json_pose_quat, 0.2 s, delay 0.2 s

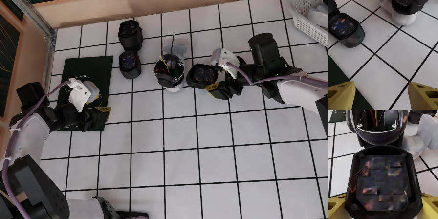R 412 42 68, 17 89 -43, 98 -19 -2, 60. L 318 349 108, 57 -52 -63, -69 -72 -3, 52. Camera -10 -20 877, 36 22 -91, 8 -98 -20
{"right": {"position": [0.412, 0.042, 0.068], "rotation": [0.346, -0.655, -0.533, -0.409], "gripper": 0.060}, "left": {"position": [0.318, 0.349, 0.108], "rotation": [0.147, 0.835, -0.345, 0.402], "gripper": 0.052}}

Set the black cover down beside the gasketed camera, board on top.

{"right": {"position": [0.431, 0.045, 0.036], "rotation": [0.331, -0.666, -0.516, -0.426], "gripper": 0.043}, "left": {"position": [0.356, 0.410, 0.099], "rotation": [0.093, 0.874, -0.273, 0.391], "gripper": 0.044}}
